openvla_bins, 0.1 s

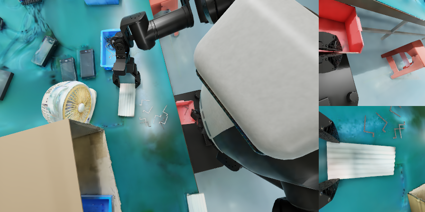R -159 -94 902, -4 66 75, -100 -3 -3, 73. L 183 24 969, -35 -52 78, 92 -2 40, 3. Camera 872, 0 -20 -98

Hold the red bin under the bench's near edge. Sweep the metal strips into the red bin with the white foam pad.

134 128 128 130 127 128 137 128 127 128 128 128 128 0
